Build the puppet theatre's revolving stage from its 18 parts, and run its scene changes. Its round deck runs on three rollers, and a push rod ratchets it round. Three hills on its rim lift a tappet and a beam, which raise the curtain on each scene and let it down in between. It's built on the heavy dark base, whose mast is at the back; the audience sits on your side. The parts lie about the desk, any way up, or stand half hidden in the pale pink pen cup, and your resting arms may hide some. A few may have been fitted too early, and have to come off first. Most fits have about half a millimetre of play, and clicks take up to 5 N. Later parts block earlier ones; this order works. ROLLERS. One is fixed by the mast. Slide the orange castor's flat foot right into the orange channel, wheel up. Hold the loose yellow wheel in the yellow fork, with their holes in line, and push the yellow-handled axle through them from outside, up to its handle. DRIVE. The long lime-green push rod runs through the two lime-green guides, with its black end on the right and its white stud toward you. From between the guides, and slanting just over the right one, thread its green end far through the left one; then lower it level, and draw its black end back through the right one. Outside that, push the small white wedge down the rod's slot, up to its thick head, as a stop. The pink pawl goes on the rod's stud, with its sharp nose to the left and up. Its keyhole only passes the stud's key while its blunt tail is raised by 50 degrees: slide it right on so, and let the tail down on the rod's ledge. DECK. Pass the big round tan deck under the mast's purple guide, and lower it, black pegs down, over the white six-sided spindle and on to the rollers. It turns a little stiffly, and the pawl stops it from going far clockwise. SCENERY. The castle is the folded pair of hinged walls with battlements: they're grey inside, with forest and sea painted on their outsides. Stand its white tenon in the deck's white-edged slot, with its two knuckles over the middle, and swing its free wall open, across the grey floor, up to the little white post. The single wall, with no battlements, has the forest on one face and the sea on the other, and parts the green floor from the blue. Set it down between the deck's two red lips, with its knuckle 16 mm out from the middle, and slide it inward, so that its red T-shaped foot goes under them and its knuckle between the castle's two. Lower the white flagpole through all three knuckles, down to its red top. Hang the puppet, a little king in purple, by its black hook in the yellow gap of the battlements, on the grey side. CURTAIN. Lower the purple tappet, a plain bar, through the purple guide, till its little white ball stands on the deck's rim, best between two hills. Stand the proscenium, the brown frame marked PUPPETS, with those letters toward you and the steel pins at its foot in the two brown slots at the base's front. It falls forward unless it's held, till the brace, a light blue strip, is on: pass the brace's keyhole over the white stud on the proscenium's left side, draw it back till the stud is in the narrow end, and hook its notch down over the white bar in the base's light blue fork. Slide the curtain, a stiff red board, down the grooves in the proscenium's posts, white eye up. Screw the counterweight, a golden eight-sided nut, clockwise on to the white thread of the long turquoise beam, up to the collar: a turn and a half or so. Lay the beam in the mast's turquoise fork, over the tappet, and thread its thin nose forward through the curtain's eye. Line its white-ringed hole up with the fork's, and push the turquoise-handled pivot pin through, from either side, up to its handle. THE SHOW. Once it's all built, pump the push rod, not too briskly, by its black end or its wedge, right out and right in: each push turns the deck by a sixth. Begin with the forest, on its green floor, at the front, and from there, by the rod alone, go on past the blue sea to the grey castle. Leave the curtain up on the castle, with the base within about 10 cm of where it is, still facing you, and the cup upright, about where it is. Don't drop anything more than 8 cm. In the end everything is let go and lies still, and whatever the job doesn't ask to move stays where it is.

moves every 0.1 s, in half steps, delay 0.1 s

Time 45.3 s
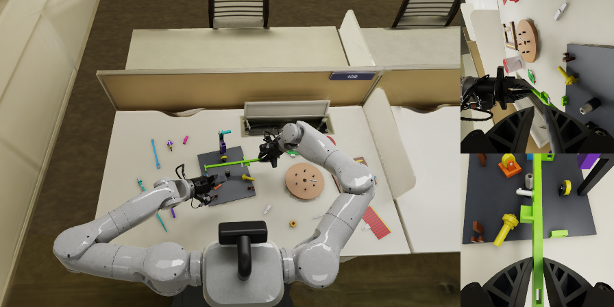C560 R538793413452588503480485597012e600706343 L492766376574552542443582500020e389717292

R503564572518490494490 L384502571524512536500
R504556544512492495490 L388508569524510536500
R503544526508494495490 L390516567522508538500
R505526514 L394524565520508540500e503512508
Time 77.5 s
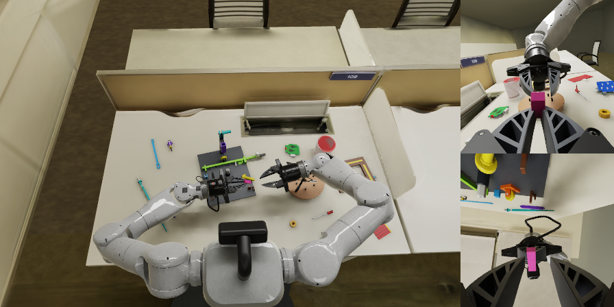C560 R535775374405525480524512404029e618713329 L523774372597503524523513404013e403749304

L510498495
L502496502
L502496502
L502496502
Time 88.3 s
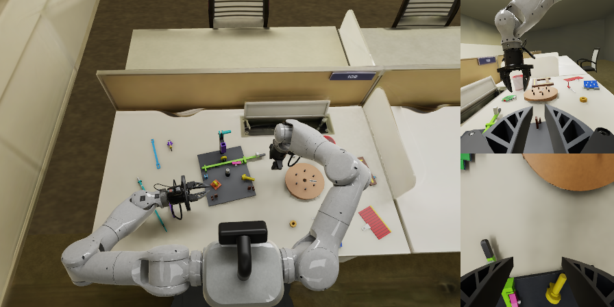C560 R556794402488599498505499400059e594689342 L482772365597502524524511404023e390731286

R627514458501516488508
R611522461501516488500
R593528467501516488500
R564526476499512492500
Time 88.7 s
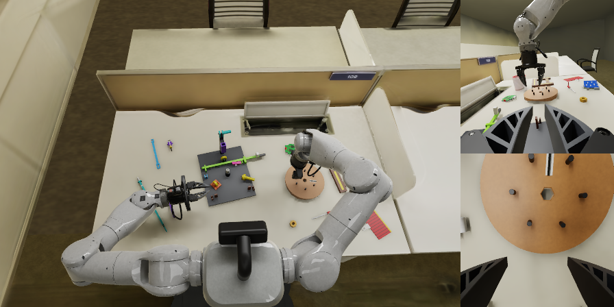C560 R579798395497600500494500400067e603686335 L482772365597502524524511404023e390731286

R545524484499510494500
R524512494502506496500
R510506495
R504502498
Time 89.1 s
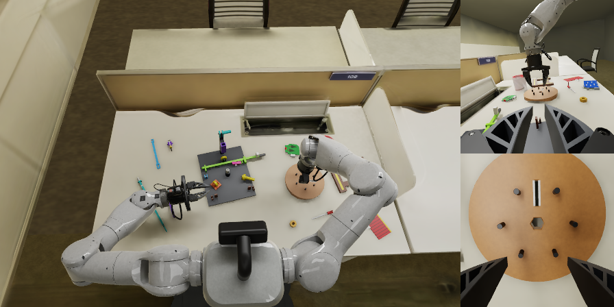C560 R584801392499600500489500401067e606687334 L482772365597502524524511404023e390731286

R504500500
R504500500
R504500502
hold
hold
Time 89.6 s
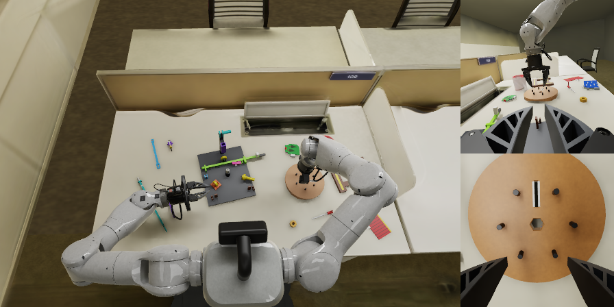C560 R584801392500600500489500401067e606688334 L482772365597502524524511404023e390731286

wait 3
R498516500
R496534498500498500500
R494542497
R494540499498496500500
R494530501
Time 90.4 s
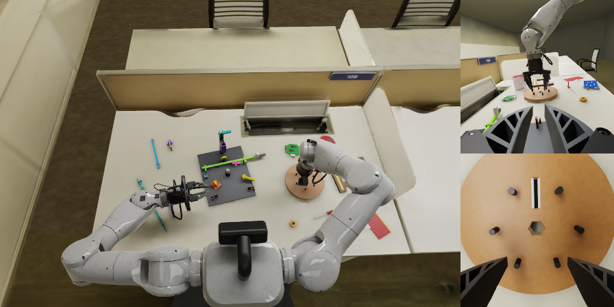C560 R584809392500600500490500400067e605691336 L482772365597502524524511404023e390731286

R496522500
R496510502
R496504500
R494500503500500500460
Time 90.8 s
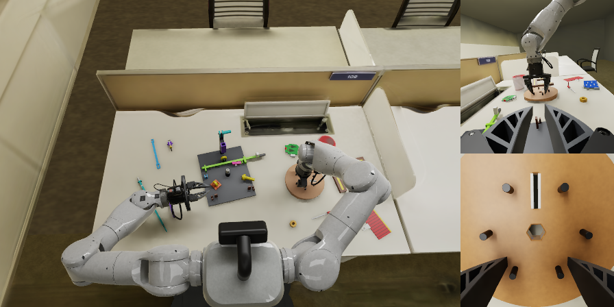C560 R584811392501600499491500400067e604693337 L482772365597502524524511404023e390731286

R496500500500500500460
R496500500500500502460
R496500500500500502460
R496500500500500500460
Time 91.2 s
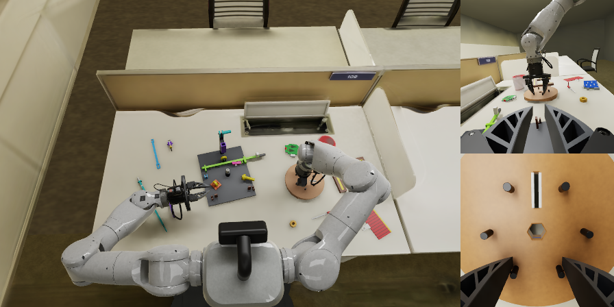C560 R584811392500600500491500400055e604693337 L482772365597502524524511404023e390731286

hold
hold
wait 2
R498486500501498510490
R498472500502498518490
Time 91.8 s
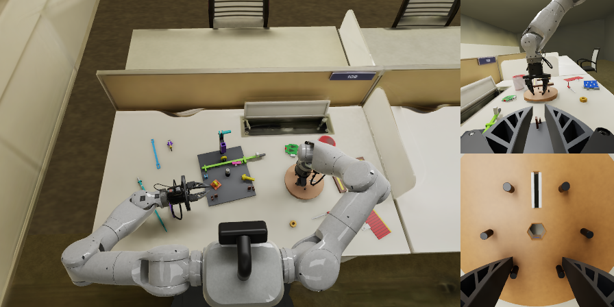C560 R583810392497600500492499400055e606692336 L482772365597502524524511404023e390731286

R496458498503500528490
R489450495503498536490
R491456495503498532490
R494466497503500526490
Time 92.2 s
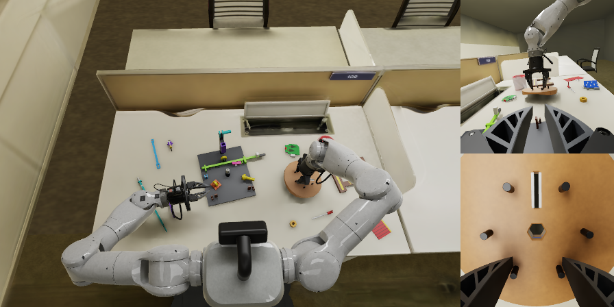C560 R580802391476597501494500400055e612692330 L482772365597502524524511404023e390731286

R498482500501500514490
R502492504
R500496502
hold
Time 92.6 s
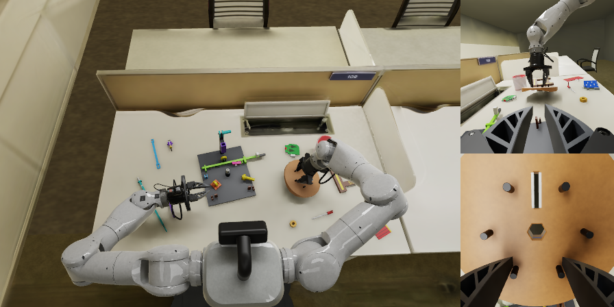C560 R580800391470595502494500400055e616693326 L482772365597502524524511404023e390732286

hold
R488482497499502514490 L518502504508504501505
R477468494499502526490 L535502509518506502505
R463450494498506544490 L554496515528508501509
R449436491497508557490 L562496518534510503507
R443442487487516557490 L568496522536510503509
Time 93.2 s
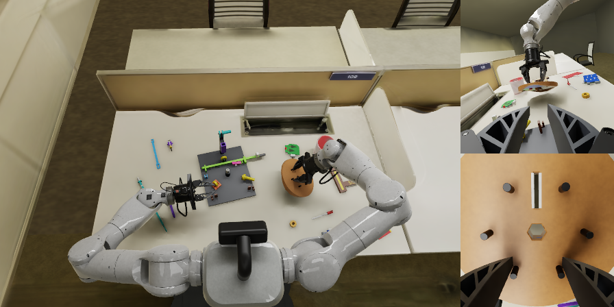C560 R571789389442582501492496400055e620697323 L491773366598501518517529406033e393739290

R434448486477522556490 L570494521536510503506
R435454488469522551490 L570494519534510501507
R437458490464522548490 L568494522534510501505
R437460492458520542490 L568494522536512503505e548558536
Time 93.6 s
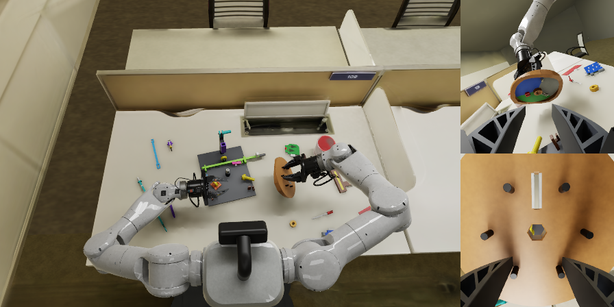C560 R557778387415553499482469407055e622703321 L505774370599500511509553416041e400749298

R437462490454518541490 L568492520536512503500e554556535
R439470492451516537490 L556494517528508499500
R441482488447514533490 L545496512520506500500
R439490488445510529490 L523494510510502499500
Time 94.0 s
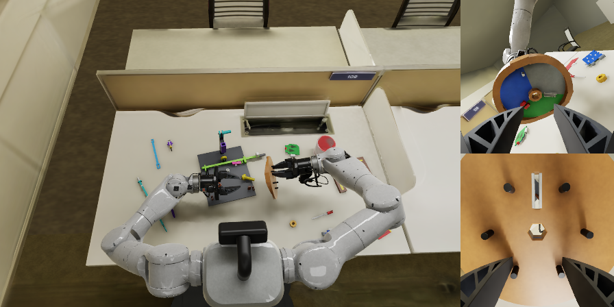C560 R545771386404526498484434427055e620707325 L516774373600501504502570428044e408757303

R439494488443508530490 L509492505
R443502487444504525490 L500498502
R446510485444502523490
R457510488457500516490
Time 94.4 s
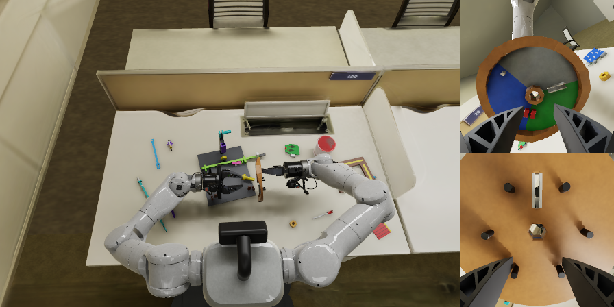C560 R533770384400505496497408461055e616712331 L517774373600500504503570429044e409758304

R467508491469498511490
R484502498485500508490
R494502497e502510498
hold
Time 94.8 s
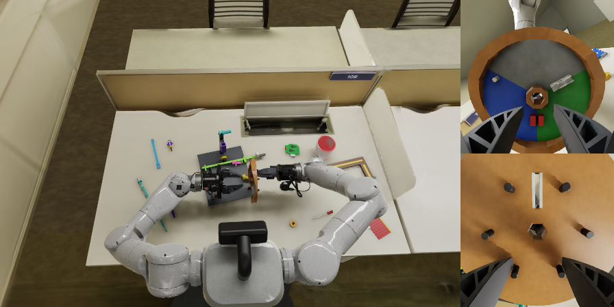C560 R529771383400500495502404473055e613715334 L517774373600500504503570429044e409758304

hold
hold
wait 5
L516498500
L532498503502500500500
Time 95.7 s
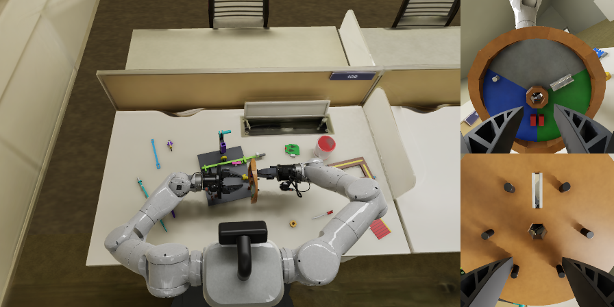C560 R529771383400499495502403474055e614715333 L518774374600500504503571429044e410759305

L540498502
L538498500
L530500501500500500496
L526498501
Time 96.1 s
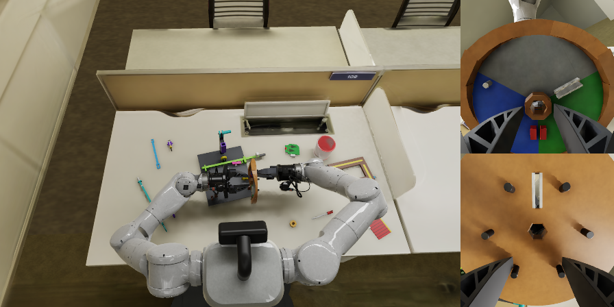C560 R529771383400499495502403474055e614715333 L525773374600500504503571430043e413761307

L514500501
L504500500
L500500500500500502460
L500502500500500502460
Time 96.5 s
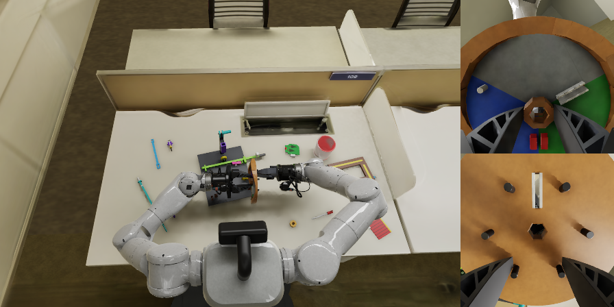C560 R529771383400499495502403474055e614715333 L527773374600500504503571430030e415762307

L500500502500500500470e504506498
L500500502500500500470e506506497
L500502500500500500470
hold
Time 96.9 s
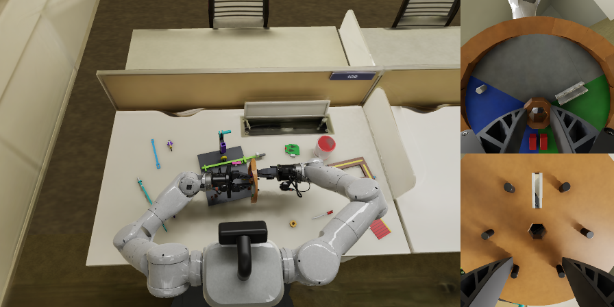C560 R529771383400499495502403474055e614715333 L527773374600500504503571430030e415762307

hold
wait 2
R500500500500500500514
R500500500500500500512
R500500500500500500510
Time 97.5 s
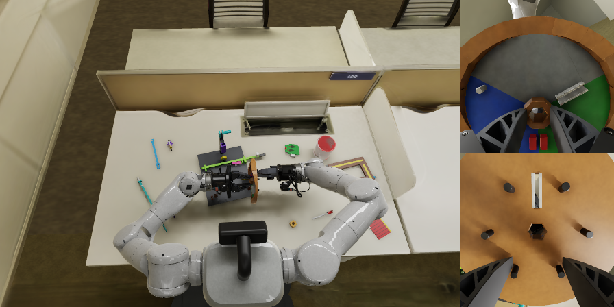C560 R529771383400499495502403474065e614715333 L527774374600501504502571430030e415762307

L500496500
L500496500
L500496500
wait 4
R520500500
R542500502
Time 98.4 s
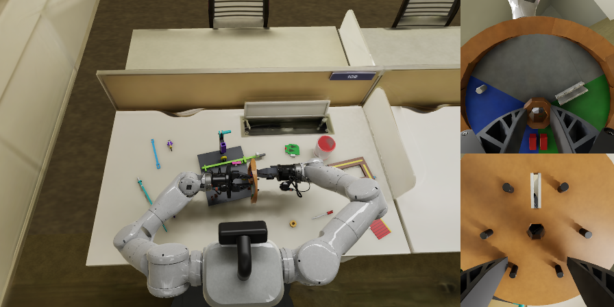C560 R530771382400499495503403474066e615715331 L527773374600500504503571430030e415762307

R568504493503508486506
R577504483508516475506
R588502449512526463500e598482332 L496502502497496512490
R591506423513534452500e601530253 L492504505494494523490
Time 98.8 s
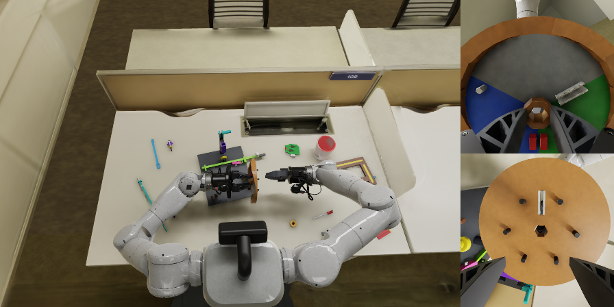C560 R545775377402520504480407471071e624714315 L527774374600504506501570429030e414761307

R553488449512524475500 L494500503497498514490
R549486449512522479500 L487504507493494529490
R577508426512526463500 L477514512485486552490
R592508417517530464508 L464508518486486564490
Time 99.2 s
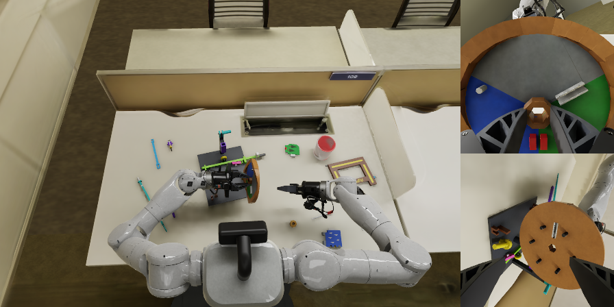C560 R559777362413543522451418470071e630723275 L524776376595529511489563423030e411756310

R593510419517528464508 L458512522483486570490
R594520417513528465508 L453512531483484572490e519460571
R592524413511528465500e425432365 L457508532485484570490e538458585
R592532413511528465506e420406383 L463510532485484570490
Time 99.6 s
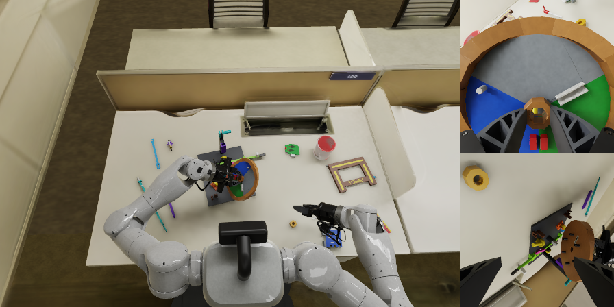C560 R578781346433560544427437474082e616727240 L513782380565575512472538412030e413745322

R591540407508524461500 L463510534485486572490
R590544409508526461505 L467506535485486570490
R586548411508528463500 L471506533483484572490
R582558414508530463500 L481522536487488555490e589404570
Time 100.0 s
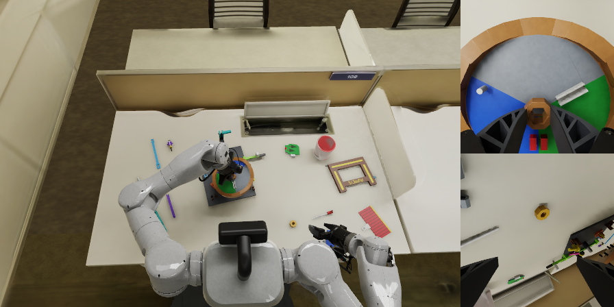C560 R597790328461571558408463484088e598714222 L505787385517599502471507405030e426732339

R580566416510530459500e408468459 L484532544496492539490
R564568430510528463500e425486473 L483540536498496520490
R552572437507528467500 L492538525501498506490
R534558459506522475500 L495524515e506484503
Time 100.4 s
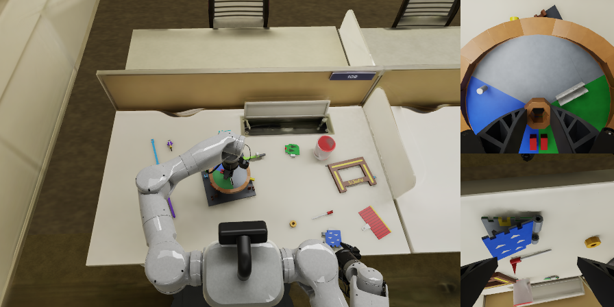C560 R611803314495573568400492501088e582711214 L503793392501600501473501404030e437722347

R522542474504516482500 L496512502e503472506
R511522487503508492500 L493498507
R503508494 L495498507
R504502498 L496502502
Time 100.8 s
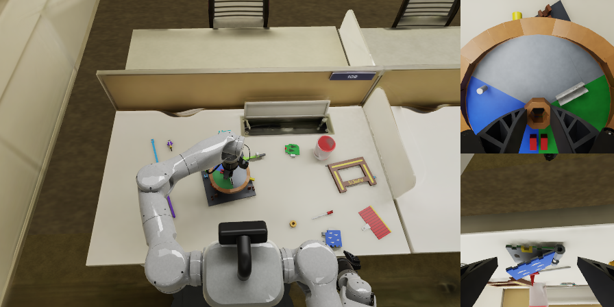C560 R614809311505572570400500507088e576714213 L503794392501600500473500404030e438720347

L496502502
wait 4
L497502510
L496504518498498500490
L496506522
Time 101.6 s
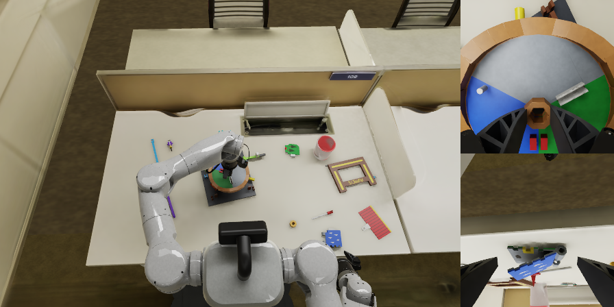C560 R614809310505571570400500507088e576714213 L501795395500600500474500403030e439719348

L496508522498496500490e517478506
L496510518e515474507
L490504525
L497506514
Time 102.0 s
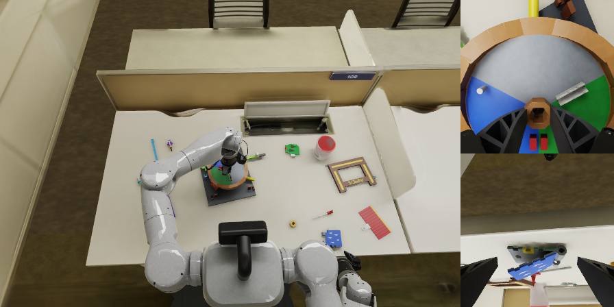C560 R614809310505571570400500507088e576714213 L500797399500600500476500403030e441717349

L502510502
L504512496
L502512496e504484502
L502518498e506484503
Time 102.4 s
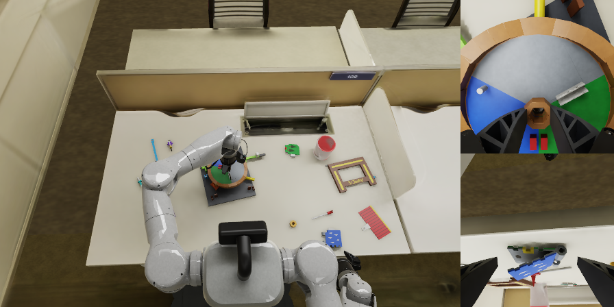C560 R614809310505571570400500507088e576714213 L500799399501600500476500403030e442717349

L498518498
L500518498
L500516498
L500510498
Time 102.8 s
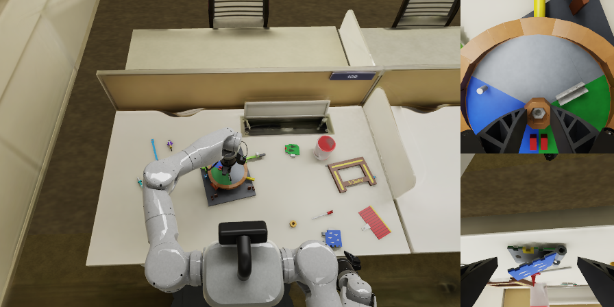C560 R614809310505571570400500507088e576714213 L500802399500600500476500403030e443716349

L500504498
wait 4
R501512512 L500504498
R502524524502498500500 L500506498
R503530528 L500504498500500500516
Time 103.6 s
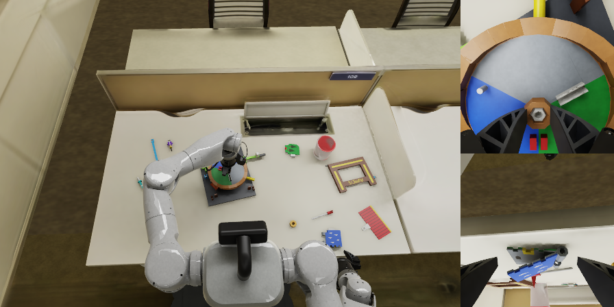C560 R614811313504571571400499507088e578717213 L500802399500600500476500403030e443717349

R503530526 L500502498500500500516
R500524522 L500502500500500500514
R500518516 Le504486502
R501510508 L500482500e502474502
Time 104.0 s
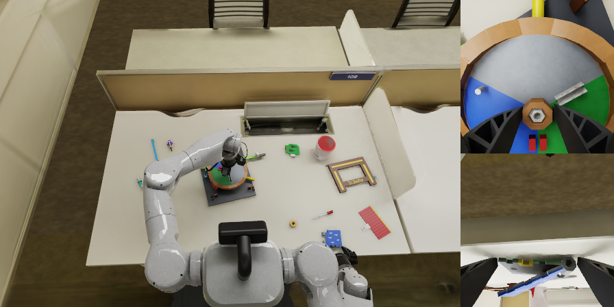C560 R615816317504570571400499507088e581723215 L500802399501600499476500403044e443716349

R500504502 L498464500
R502502500500498498460 L486444499
R502502498500498498460 L469436495
R500502500500500500460 L434436486
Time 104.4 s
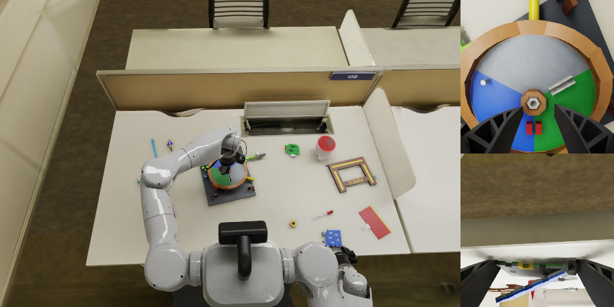C560 R615816318504570571400500506079e582724215 L497794398500600499475499403045e438710347

R498502500498500500460 L405442477
R500502500498500500460 L389446475
L389446473e412454444
L403452477e429456447
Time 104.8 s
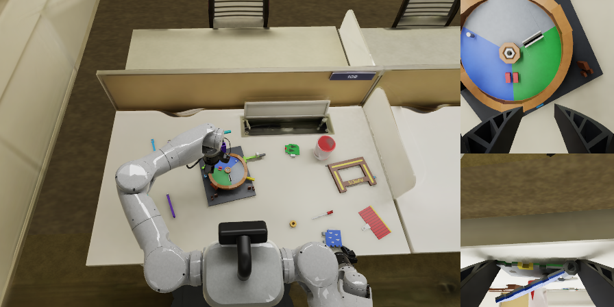C560 R615816318504571571400500506079e582724215 L477784392500600499475499403045e423703340

L416456484
L442468485
L459478492
L482488496
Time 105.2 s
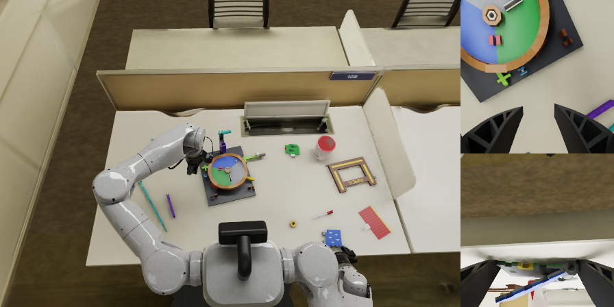C560 R615816318504571571400500506079e582724215 L464778389500600499476500403045e413698332

L494494501e500486496
Le504486500
L500496502
L502496502
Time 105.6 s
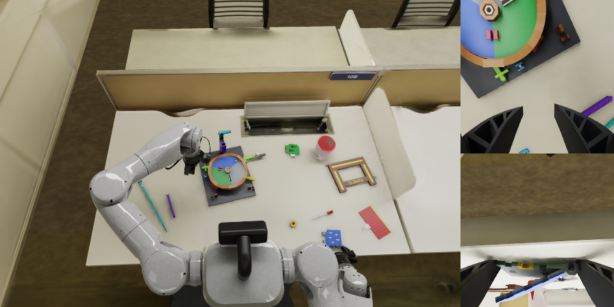C560 R615816318504571571400500506079e582724215 L463777389500600499476499403045e412696331

hold
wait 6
R500484498
R500466498
R482450518500502522490
